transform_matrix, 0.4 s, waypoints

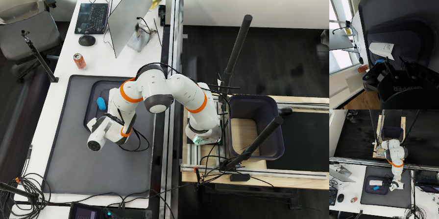R 547 -36 57, 2 -75 -66, 2 66 -75, 38. Camera 152 607 1468, 3 -46 -89, -100 -7 0
matrix: -1.000 0.020 0.024 0.547 -0.005 0.661 -0.751 -0.036 -0.031 -0.751 -0.660 0.057; gripper: 0.038

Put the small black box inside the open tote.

matrix: -1.000 -0.001 -0.005 0.534 0.003 0.667 -0.745 -0.025 0.004 -0.745 -0.667 0.085
